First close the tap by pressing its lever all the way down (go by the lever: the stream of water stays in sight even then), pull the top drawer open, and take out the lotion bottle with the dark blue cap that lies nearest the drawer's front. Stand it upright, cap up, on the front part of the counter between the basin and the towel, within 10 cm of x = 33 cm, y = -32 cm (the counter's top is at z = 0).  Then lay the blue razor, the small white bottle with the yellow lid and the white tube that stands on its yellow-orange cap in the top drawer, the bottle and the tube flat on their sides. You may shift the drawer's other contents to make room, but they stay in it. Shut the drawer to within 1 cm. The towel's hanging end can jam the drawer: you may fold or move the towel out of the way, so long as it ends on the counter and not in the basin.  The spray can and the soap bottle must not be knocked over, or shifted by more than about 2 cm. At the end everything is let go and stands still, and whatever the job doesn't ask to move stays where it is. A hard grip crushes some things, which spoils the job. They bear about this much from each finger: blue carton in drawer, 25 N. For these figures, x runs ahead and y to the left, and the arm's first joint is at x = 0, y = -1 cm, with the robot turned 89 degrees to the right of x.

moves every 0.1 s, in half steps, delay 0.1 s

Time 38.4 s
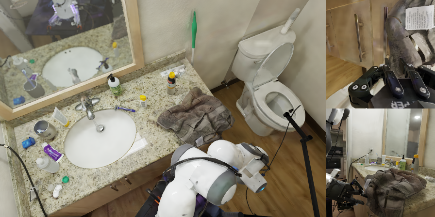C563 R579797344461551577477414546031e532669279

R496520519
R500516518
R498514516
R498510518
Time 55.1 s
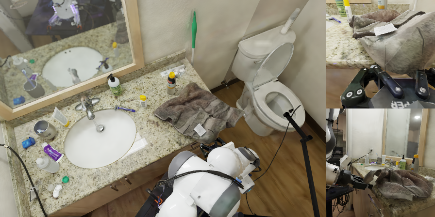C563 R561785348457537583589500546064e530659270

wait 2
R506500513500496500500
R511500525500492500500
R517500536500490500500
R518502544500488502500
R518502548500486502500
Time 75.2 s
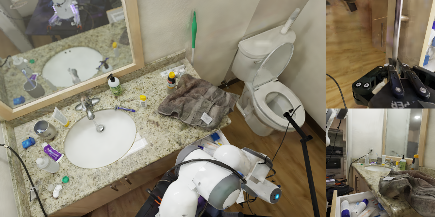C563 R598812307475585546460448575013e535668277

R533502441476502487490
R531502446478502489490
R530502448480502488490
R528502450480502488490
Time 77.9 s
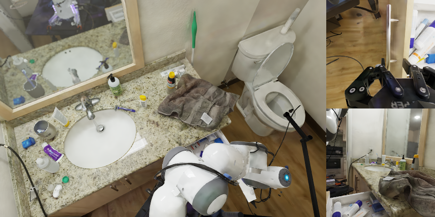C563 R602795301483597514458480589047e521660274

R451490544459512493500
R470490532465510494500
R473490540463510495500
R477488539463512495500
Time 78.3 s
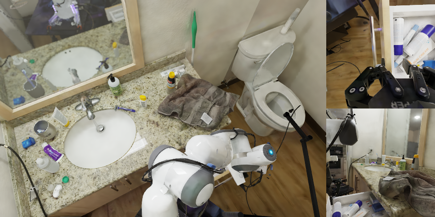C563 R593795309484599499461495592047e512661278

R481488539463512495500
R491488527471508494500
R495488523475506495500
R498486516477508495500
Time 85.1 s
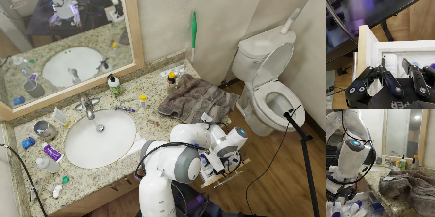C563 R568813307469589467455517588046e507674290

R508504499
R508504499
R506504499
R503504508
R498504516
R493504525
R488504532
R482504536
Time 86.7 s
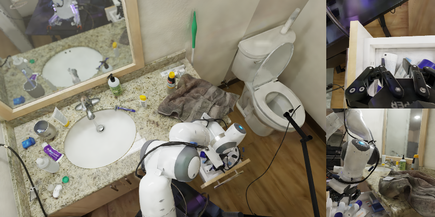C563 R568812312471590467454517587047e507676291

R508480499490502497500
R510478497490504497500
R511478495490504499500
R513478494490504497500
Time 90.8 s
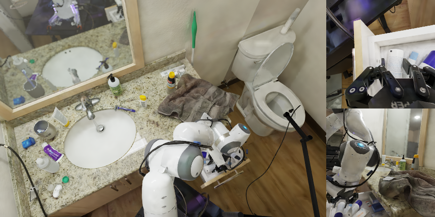C563 R572813310468588464464524590047e510678293

R505530507500512498500
R505524509500508498500
R505520509502506500500
R505518511
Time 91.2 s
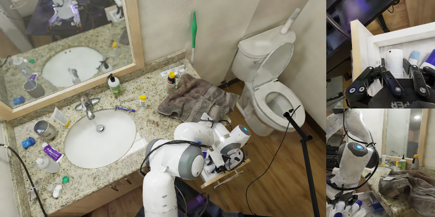C563 R572814309467588465467525591047e511679293

R505518511
R505516509
R505512507
R505508505
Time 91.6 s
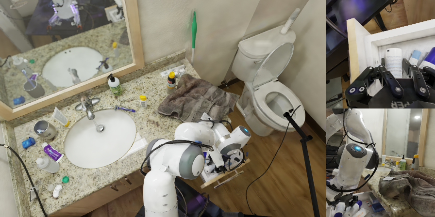C563 R572816310466588466469524592047e511680294

R502504504
R500506500
R500506498
R500504496
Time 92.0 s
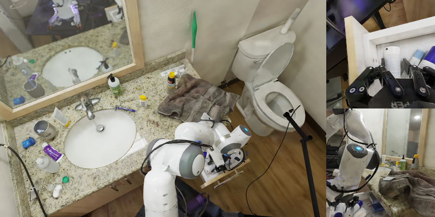C563 R572816311467588467469523592047e511681294

R500504496
R500504496498500500460
R500504496498500500460
R499504494498500500460
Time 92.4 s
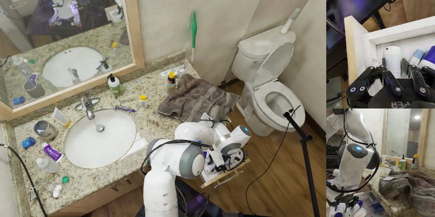C563 R573816311467588467469523592037e511681294

R497504494498500500463
R497504494498500500463
R497504494498500500463
R497504494
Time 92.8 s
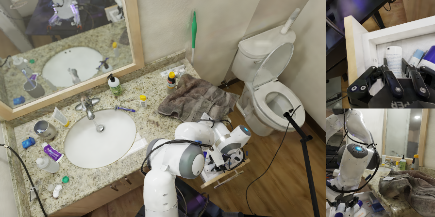C563 R573816311467588467469523592037e511681294

R497504494
R497504494
R497504494
R498482498
R497458504
R493432509
R491406509
R481378506
R470362506
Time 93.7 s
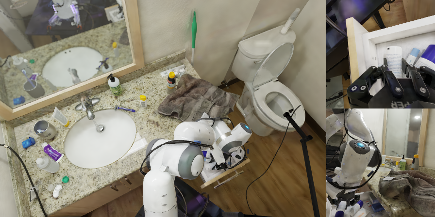C563 R574810314468589466470524592037e510678292

R462350501
R455348494
R458386483
R463426476
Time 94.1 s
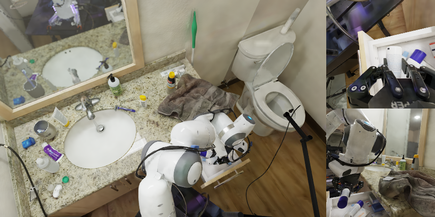C563 R571792317469589466470524592037e507670287

R470460471
R478476469
R480480470
R483480480
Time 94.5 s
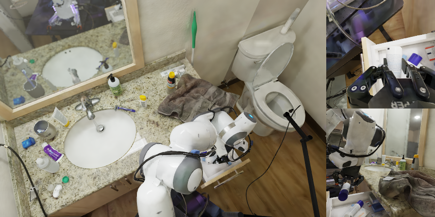C563 R569789315468588466470524592037e506665283

R487482490
R492486497
R498492500
hold
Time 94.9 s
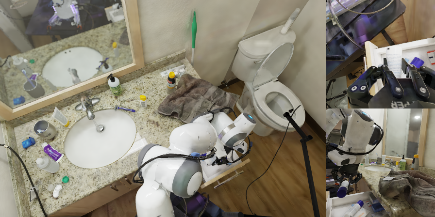C563 R567787314467588466469524592037e506663281

R504502501
R504504501
R504504501
R504504501
R504504501
R504504501
R504504501
R504504501
R504504501
R502504502
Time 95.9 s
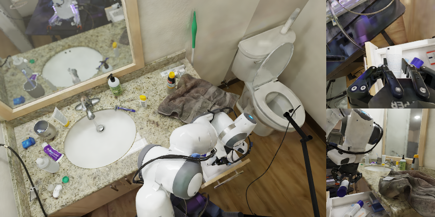C563 R567786314466588466469524592037e506663280

R502502504
R502502504
R503500506
R500500504
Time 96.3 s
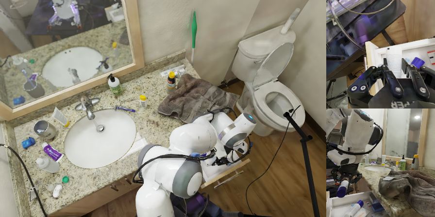C563 R568787313467588466469524592037e506663281

hold
hold
hold
R464472519506500497490
R430444535511500495490
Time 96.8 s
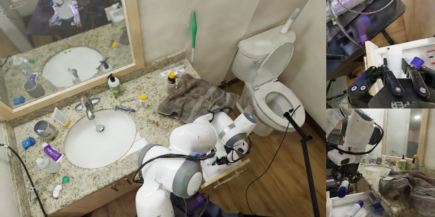C563 R568787314467588466469524592037e505662280

R399416549519500488490
R379400551524500481490
R371398544529498474490
R369404535533498472490
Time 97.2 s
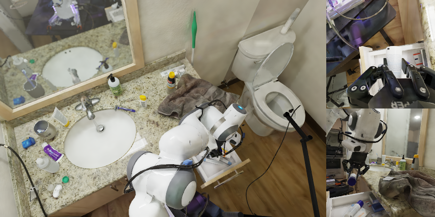C563 R558776323477593470471523593037e500655270

R391440516528500484490
R388464508527500493490
R407486502524500501490
R401478512527498493490
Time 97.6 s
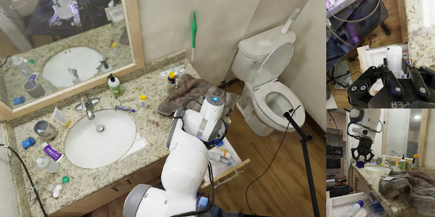C563 R546763328498598479474520594037e508643244

R390474522531496486490
R380470527531496474490
R403480516524496481490
R408492509521496475490
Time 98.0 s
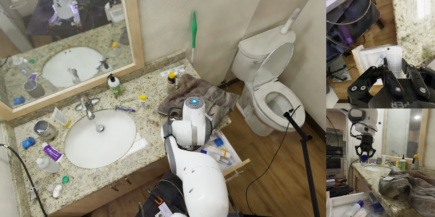C563 R535757332509599490475512596037e521641231

R416500505520496469490
R411508501519496461490
R405514498521496459490
R406522494519496457490
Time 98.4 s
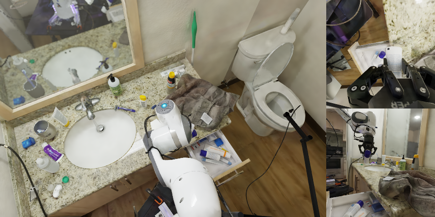C563 R522754335531595501477507597036e519641228

R416528490517496456490
R426532489514496452490
R430534489514498450490
R432534488512498450490
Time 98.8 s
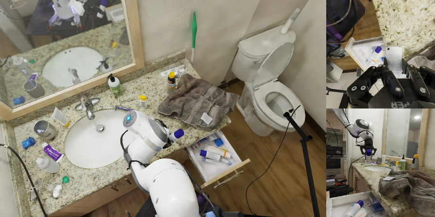C563 R511755335550586509478502598036e512640230

R434532490512498448490
R437528494511498446490
R439526500511498446490
R442530503511500446490
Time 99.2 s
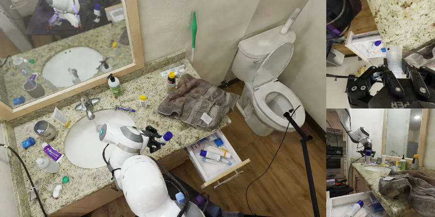C563 R501758333570570515479500598036e500641238

R448536504511500444490
R459554507508500453490
R467572506505498461490
R481558506501498476490
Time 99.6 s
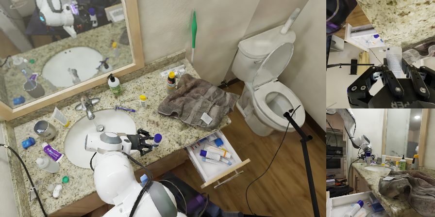C563 R493764333585549518480498598036e482647248

R493556505498498484490
R498550502497498490490
R500548498
R498538496
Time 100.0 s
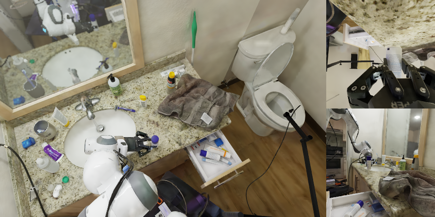C563 R493772335589542518481498598036e472652254

R495538495
R495538495
R495538495
R495534493
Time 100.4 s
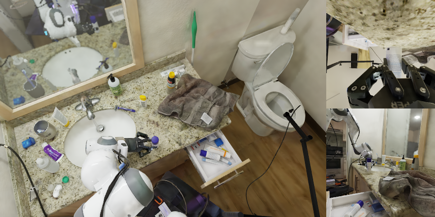C563 R492775335589542519480498598036e470654256

R495534493
R495532493
R497534492
R497534492
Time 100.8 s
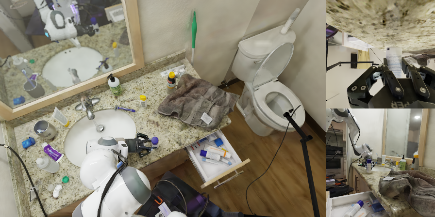C563 R492778335589541519480498598036e468656257

R497528490e482510498
R497524490e483506496
R499518490
R499514490
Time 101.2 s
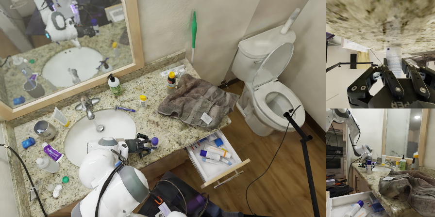C563 R492780335589541519479498598036e467657257

R499512488
R497512488
R499510488
R499510490
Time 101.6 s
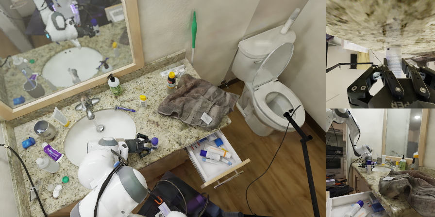C563 R492780335589542519480498598036e466657257

R501510490
R501510492
R503510492
R503510492
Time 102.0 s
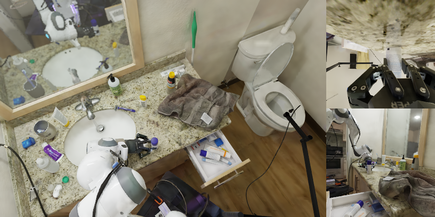C563 R492780335589542519479500598036e465657256

R503510492
R501506496
R500504498
R500504498498500502538
R500504498498502502538
R500504498500502504538
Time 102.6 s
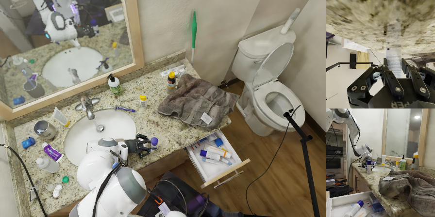C563 R491781335589543519479500598045e465657256

R502498500500500502530
R504494501500500500521
R504492501500500500511
R504492503
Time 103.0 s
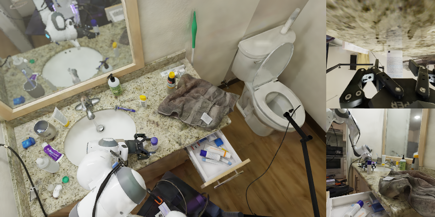C563 R491782334588543519479500598075e465657257

R504492501
R502492502
R502492502
R502492502
R500494502
R500494500
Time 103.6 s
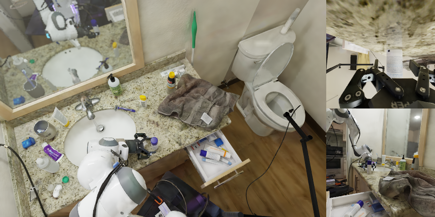C563 R492781335588544518480500598074e466657257

hold
R471478494
R440460487
R417446498500490500500
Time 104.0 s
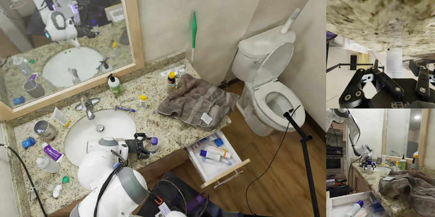C563 R490779334588543519479500598074e467656255

R404440510500482504500
R419448532497470508500
R438456552495462511500
R463468571496458513500
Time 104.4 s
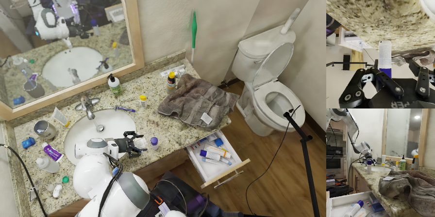C563 R478771337584546528468500595074e469653252

R476480580494456515500
R488490580492454515500
R492494582490454515500
R490494580488452514500
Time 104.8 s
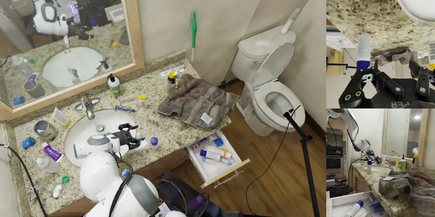C563 R474767352571552548445499583074e476649250

R488494580488452514500
R486494580487452512500
R484494579487452512500
R484494581485452510500
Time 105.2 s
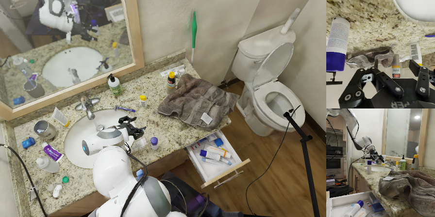C563 R473765363556558559428500569074e481647250

R482492583485452510500
R486494562491466505500
R485494560493470505500
R479498557492470503500
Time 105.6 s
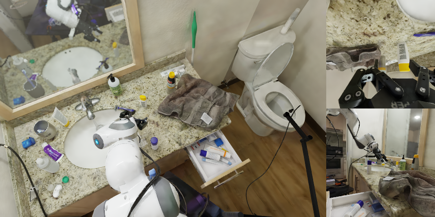C563 R472763373540565565415500552074e486647252

R479500559492470503500
R486504552494478501500
R490514550496482500500
R488520546496482500500
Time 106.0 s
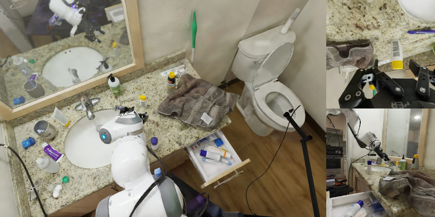C563 R471760379529568567408499540074e487647254

R487522544496482500500
R489522542496484500500
R491522541496486500500
R491520539496486499500
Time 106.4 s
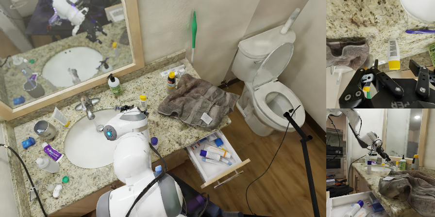C563 R470761383523570568406499533074e487648256

R489520540496486499500
R490520533498490500500
R489520528498494500500
R491520521
